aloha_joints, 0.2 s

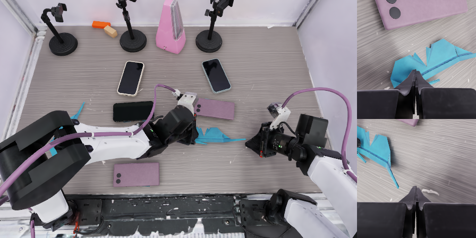R joints -15 63 18 -16 -38 -12, 209 -257 34, 52 50 -69, 28 -87 -42, 0. L joints -56 111 53 16 -4 -39, 248 -81 20, 47 -57 -67, -38 -82 44, 0. Camera 15 -13 709, 38 -1 -92, 0 -100 1
[-0.984, 1.929, 0.926, 0.271, -0.074, -0.684, 0.00, -0.257, 1.095, 0.316, -0.273, -0.655, -0.213, 0.00]

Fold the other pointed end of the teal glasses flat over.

[-0.986, 1.929, 0.931, 0.243, -0.077, -0.687, 0.00, -0.261, 1.100, 0.282, -0.189, -0.651, -0.135, 0.00]
